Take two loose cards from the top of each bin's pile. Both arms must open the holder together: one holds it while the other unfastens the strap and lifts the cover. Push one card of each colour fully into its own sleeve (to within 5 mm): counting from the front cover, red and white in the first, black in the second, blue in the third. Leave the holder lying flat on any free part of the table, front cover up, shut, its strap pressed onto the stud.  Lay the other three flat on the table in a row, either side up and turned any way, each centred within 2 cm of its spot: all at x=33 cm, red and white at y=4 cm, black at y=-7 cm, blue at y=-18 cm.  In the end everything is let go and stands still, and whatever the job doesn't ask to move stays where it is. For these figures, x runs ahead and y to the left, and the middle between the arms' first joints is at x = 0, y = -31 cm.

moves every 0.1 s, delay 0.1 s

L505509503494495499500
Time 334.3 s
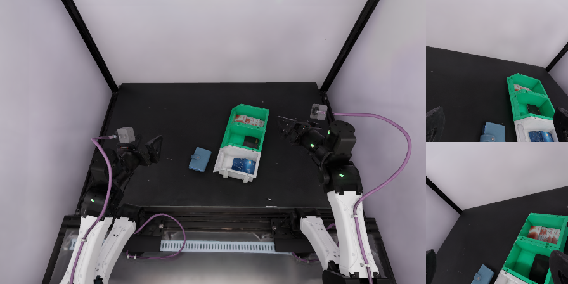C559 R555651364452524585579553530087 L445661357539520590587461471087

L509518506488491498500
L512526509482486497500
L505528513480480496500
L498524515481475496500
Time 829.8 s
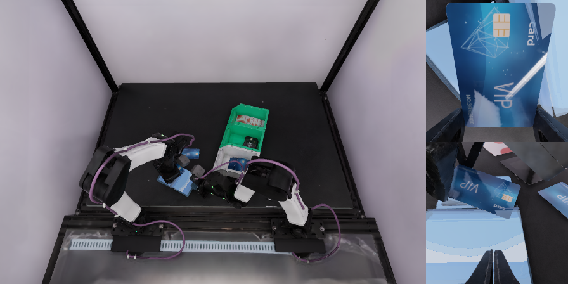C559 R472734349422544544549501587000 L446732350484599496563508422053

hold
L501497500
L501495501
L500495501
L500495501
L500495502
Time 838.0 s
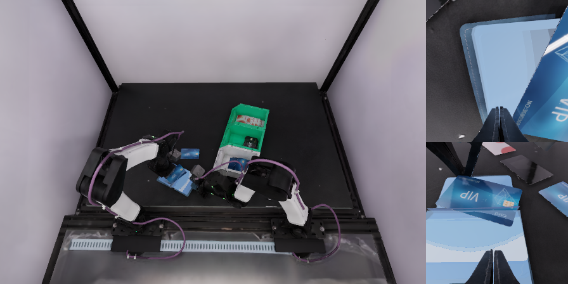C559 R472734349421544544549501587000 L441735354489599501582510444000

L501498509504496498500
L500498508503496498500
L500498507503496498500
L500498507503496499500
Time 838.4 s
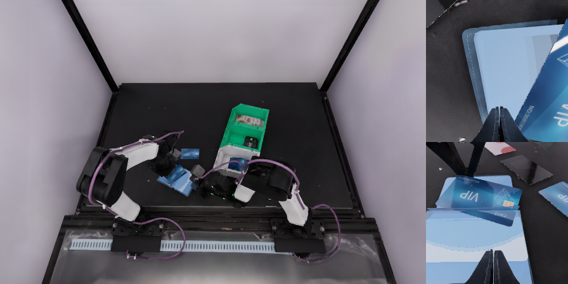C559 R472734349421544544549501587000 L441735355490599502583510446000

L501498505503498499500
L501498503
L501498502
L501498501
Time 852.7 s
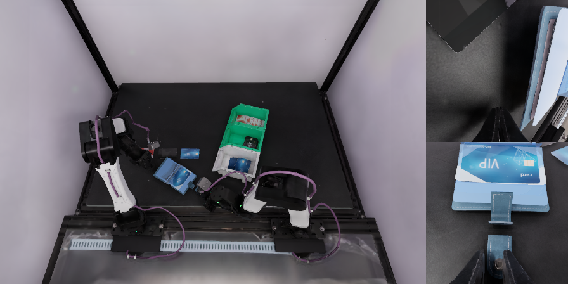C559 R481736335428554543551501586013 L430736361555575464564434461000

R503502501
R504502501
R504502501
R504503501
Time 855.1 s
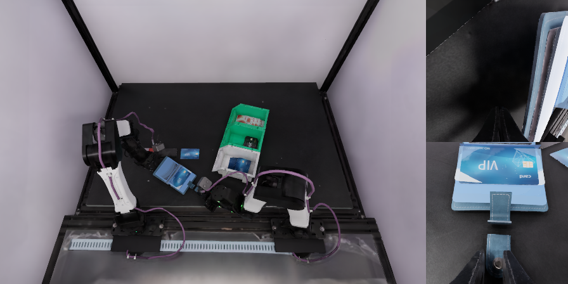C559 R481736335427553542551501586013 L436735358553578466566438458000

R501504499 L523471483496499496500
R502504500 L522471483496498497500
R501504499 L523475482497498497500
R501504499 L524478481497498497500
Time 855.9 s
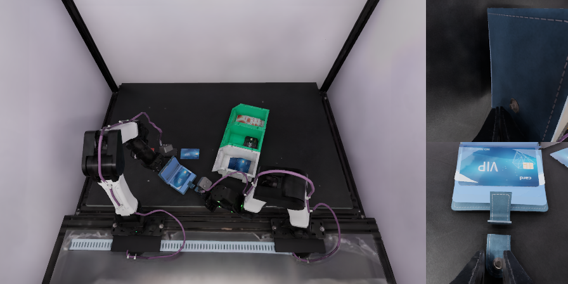C559 R481736335427553542551501586013 L448725350553577463564436458000

R502504499 L526492485500497498500
R502504500 L525494489501497497500
R502504500 L519495493501497497500
R501504500 L517497496502497497500
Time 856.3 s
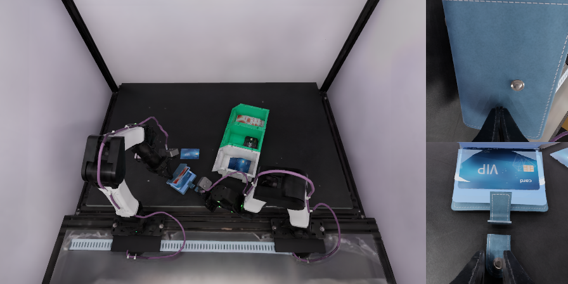C559 R481736336427553542551501586013 L454724345552576462565435459000

R502504499 L515499497502497497500
R501504499 L515500496502497497500
R502504499 L512499498502498497500
R502504500 L511499499502498497500
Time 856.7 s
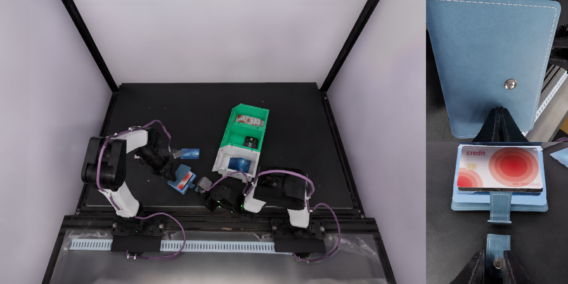C559 R481736336427553542551501586013 L457725343553576462565435461000

R502504499 L511499499502498497500
R501504499 L512500497502499497500
R501504499 L512500496502499497500
R502504500 L510498498503499497500
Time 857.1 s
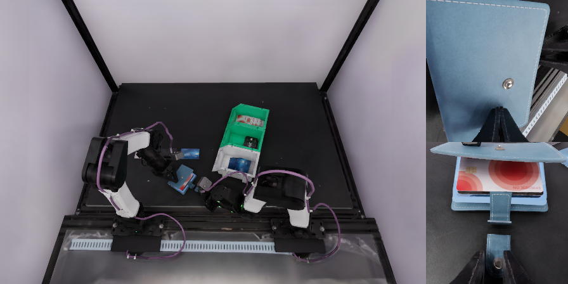C559 R481736336427553542551501586013 L458727342553576462565435461000

R502504499 L508497500503498497500
R501504500 L506496501503498497500
R501504500 L506495501502499497500
R502504500 L506496501502499497500
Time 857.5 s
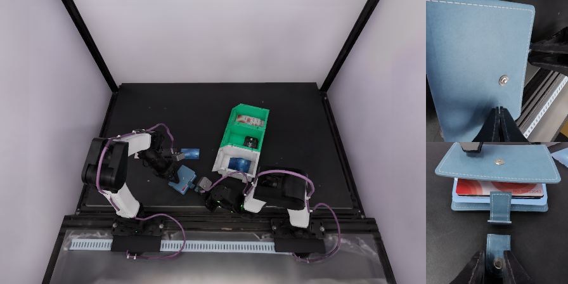C559 R481736336427553542551501586013 L459727342553576463566436461000

R502504500 L505495500502499497500
R502504499 L504496501502499497500
R502504499 L503497500
R502504499 L502499500
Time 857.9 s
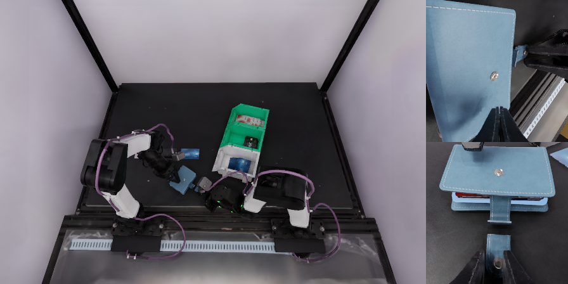C559 R481736336427553542551501586013 L460726342555576465565435460000

R502504499
R502504500
R502504499
R501504499
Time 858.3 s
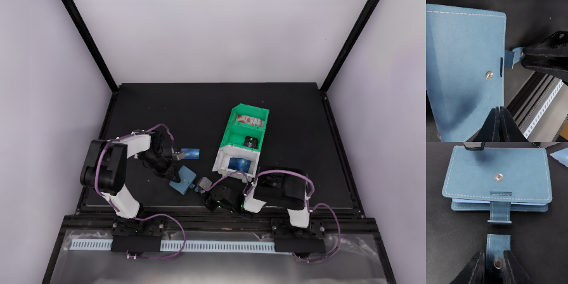C559 R481736336427553542551501586013 L461726342556575465564434461000

R502500499 L498500504498501497500
R502495500 L496499508496501494500
R502491500 L494498513494501490500
R502486500 L493497516493501488500
R503482499499501499505 L494496512495501490500
R502478498500501501505 L497495505497502493500
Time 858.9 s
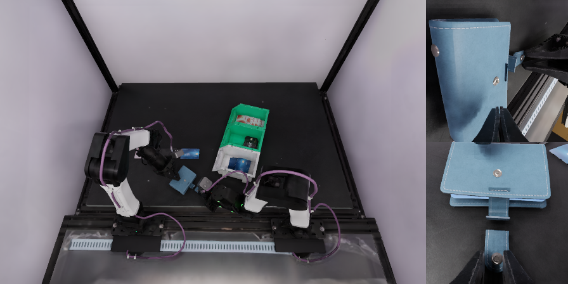C559 R483737335429557542551500586015 L459727346562568461559427465000

R499476499501500504500 L498494500498502496500
R498475498502500506518 L498495501499501498500
R498474498502501508518 L498496502
R497472497503500509512 L498497503
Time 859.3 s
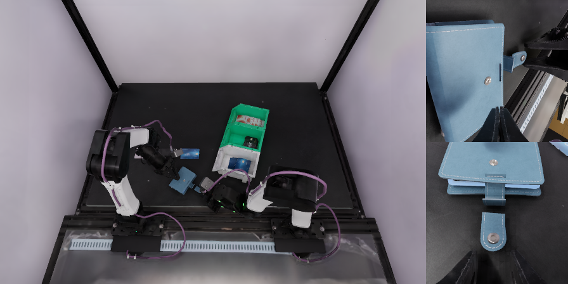C559 R487737334432561541551499586035 L460726345563567460557425465000

R496468498504501511500 L498497503
R494467498504501512500 L498499502
R493467498504500512500
R489467498504500513500
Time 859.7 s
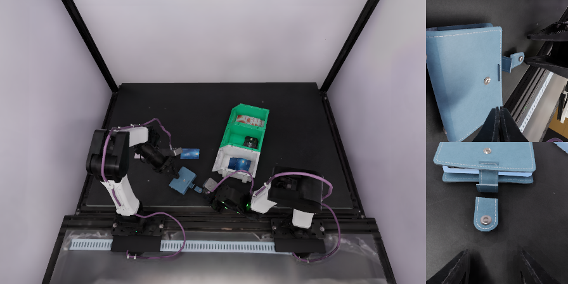C559 R490737334433561542552498586036 L459725346563566460556425465000

R486467499503500513500
R484468500503500513500
R483467500503500513500
R483467500503500513500
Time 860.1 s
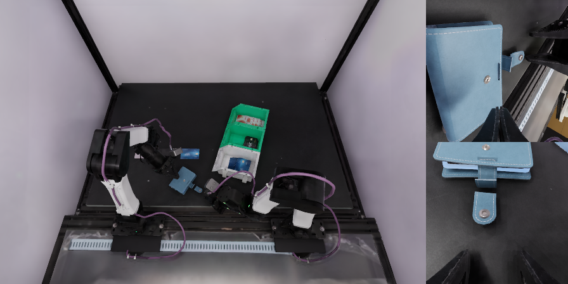C559 R491737333433561542552497585036 L459725346563566459556425465000

R483467500503500513500
R484470500503500512500
R488479501502500509500
R492489502501500505500
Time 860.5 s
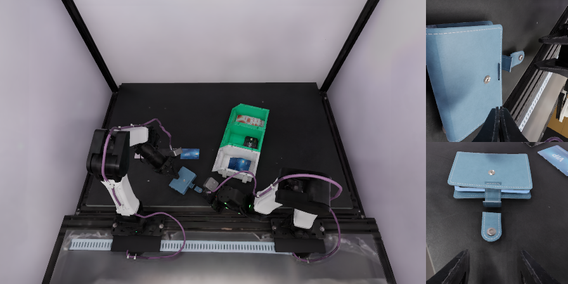C559 R488730333428554543552500586036 L459725346563566459556425465000

R495495501
R496497501
R497498501
R497498501
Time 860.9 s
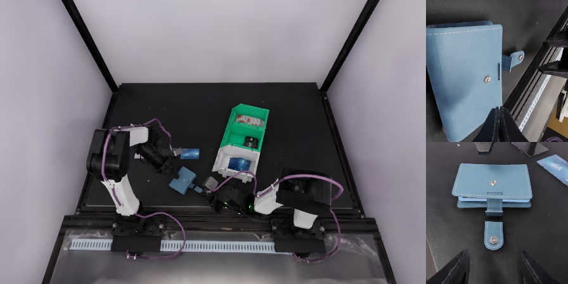C559 R487729333427553544552501586036 L459725346563566459556425465000

R498499501
hold
hold
hold
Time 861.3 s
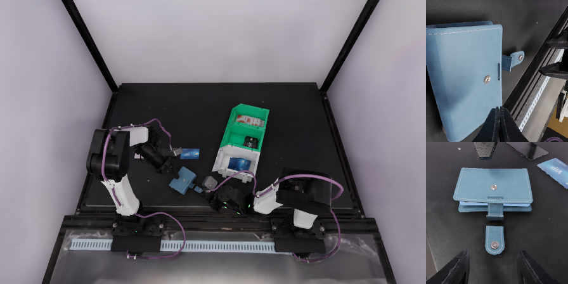C559 R486728333426552544552501586036 L459725346563566459556425465000

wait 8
R496506502 L499507501
R492509504 L498514502500498500500
R493510504 L498514501
R493512505 L498514499
R493511506500501500500 L499513496
R492509506 L499511495
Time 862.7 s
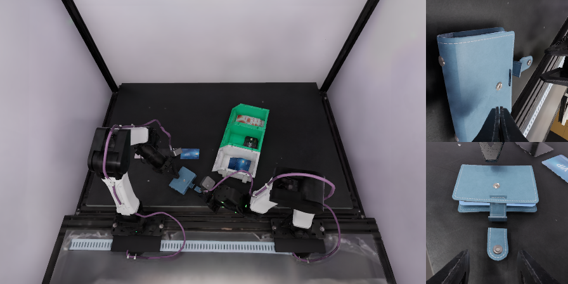C559 R484731334427553543552501586036 L459729348564566461556425465000

R494509504 L499512495
R497508503 L498512495
R498508503 L498511495
R499509503 L497511495
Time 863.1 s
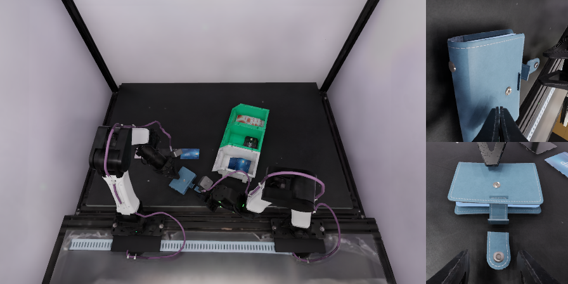C559 R482734335427553543552501586036 L459731348564566461556425465000

R499508502 L496510496
R499508502 L496509496
R499506501 L497507495
R499504501 L497507495
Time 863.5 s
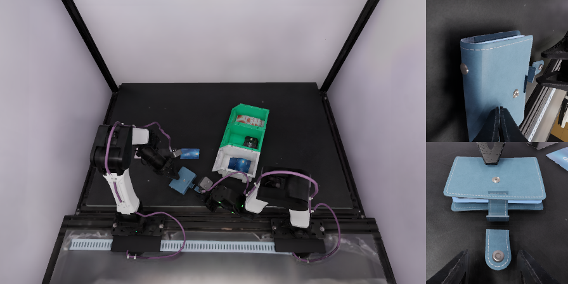C559 R482736335427553543552501586036 L458733348565565461556424467000

R499502501 L497507495
R500502501 L497507495
R500502501 L497507495
R501503501 L497507495
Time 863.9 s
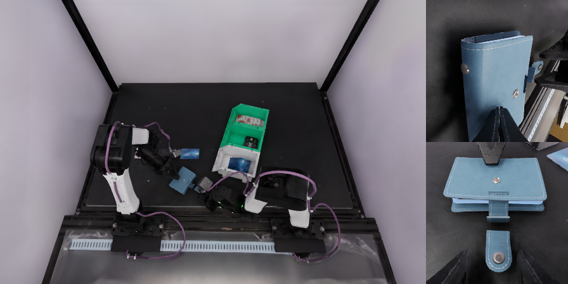C559 R482735335427552544552501586036 L458733348566565461556424468000

R501502501 L497507495
L497507495500502502500
L497507495500503502500
L497507495500503502500
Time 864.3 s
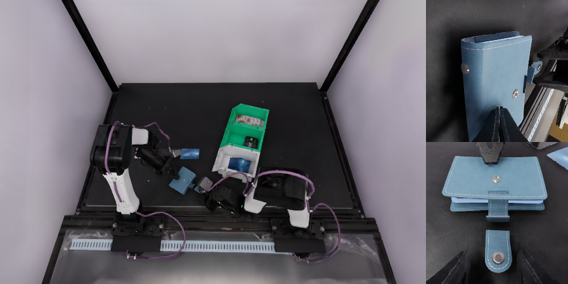C559 R482736336427552544552501585036 L458733348567564462555423468000

L497507495500503503500
L497506495500503503500
L497506495500503503500
R502501501501500500495 L497507495500503503500
R503501502500500500495 L497507495500503503500
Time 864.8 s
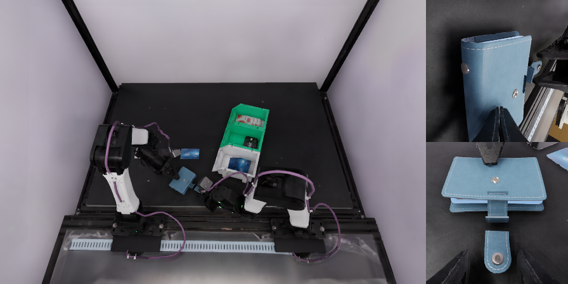C559 R482736336427552544552501585035 L458733348567564462555423468000

R503501502500500500495 L497507495500503503500
R503501501500500500495 L497506495500503503500
R502502499500499499495 L497506495500503503500
R502502498500499499495 L497507495500503503500
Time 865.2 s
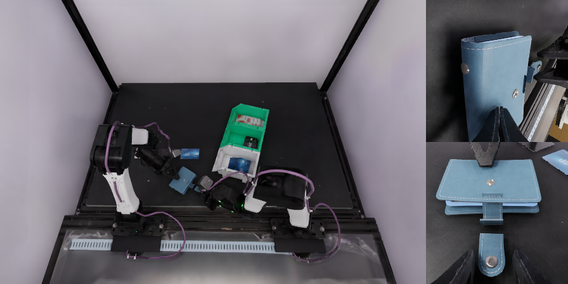C559 R482735337427551545553501585027 L458733348567564462555423468000

R502503498500499499495 L497507495500503503500
R502503498499499499495 L497506495500503503500
R502503498499499499495 L497506495500503503500
R502502498499499499495 L497507495500503503500
